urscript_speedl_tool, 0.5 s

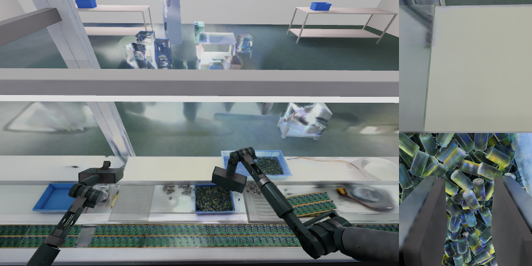R 142 830 422, 0 100 1, 93 0 -37, 18. L -424 741 495, -3 66 75, 100 3 1, 80. Base. Camera 893, 1 70 71, 100 -1 0

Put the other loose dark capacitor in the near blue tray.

speedl(in_tool([0.006, 0.049, -0.003, 0.00, 0.00, 0.06]), a=5) # right
rq_move(198) # right
speedl(in_tool([0.000, 0.000, 0.000, 0.00, 0.00, 0.00]), a=5) # left
rq_move(1) # left
set_base([0.000, 0.000, 0.000])
